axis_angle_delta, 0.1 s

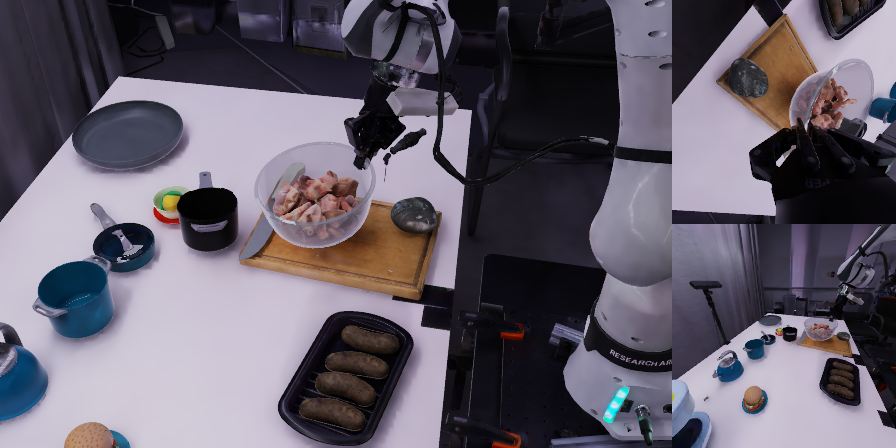R 430 -368 164, 26 22 -94, 67 66 34, 10. Camera 260 712 970, 15 -74 -66, -98 -20 0

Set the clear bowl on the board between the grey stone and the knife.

position: -1.4 -2.5 -0.9; rotation: 0.89 0.17 0.41 1.6; gripper: 0.0
